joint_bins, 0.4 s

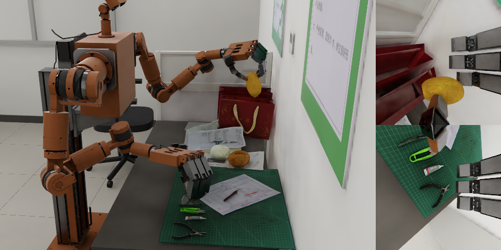R joints 88 -76 -123 -116 -77 67 63, 383 -377 105, 0 -1 -100, -14 99 -1, 54, tips -134 -49 134, -154 -111 132, -132 -141 130, -108 -166 117. L joints -101 -66 -123 104 -94 -53 -100, 611 469 322, 22 23 -95, 88 37 30, 38, tips -131 60 129, -143 114 123, -106 129 125, -83 155 114. Camera 517 -1776 866, -10 93 -34, 99 10 0

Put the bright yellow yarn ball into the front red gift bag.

128 128 128 128 128 128 128 119 128 128 128 128 128 128 128 128 128 128 128 128 127 128 126 127 129 129 125 79 128 128 128 128 128 128 128 128 128 128 128 128
